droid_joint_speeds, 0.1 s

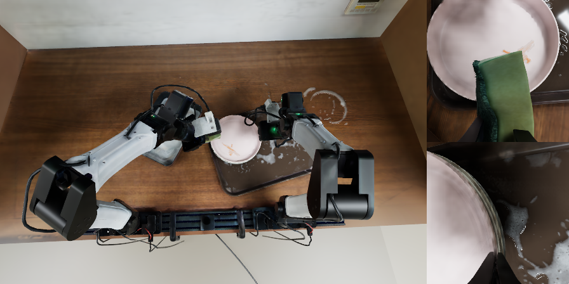R joints -3 86 42 -28 -21 -6, 298 -201 50, 31 35 -89, 20 -93 -30, 2. L joints -34 86 55 -30 24 40, 252 -6 120, 12 -58 -80, -98 -19 -1, 18. Camera -44 -24 843, 36 -1 -93, -4 -100 -1

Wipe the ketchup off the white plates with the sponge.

[0.00, 0.00, 0.00, 0.00, 0.01, 0.00, 1.00, -0.18, 0.13, 0.04, 0.15, -0.14, -0.21, 0.88]
